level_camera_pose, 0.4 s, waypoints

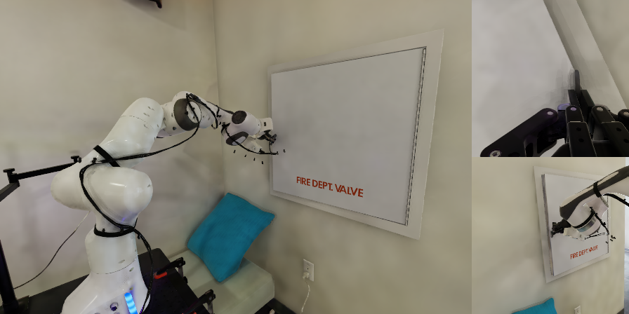R 192 185 1313, 53 43 73, -62 -40 68, 8. Camera 526, -1 20 98, 100 5 0
R548546578553543573438460568008

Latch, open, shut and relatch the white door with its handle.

R551546582556539573438460568000
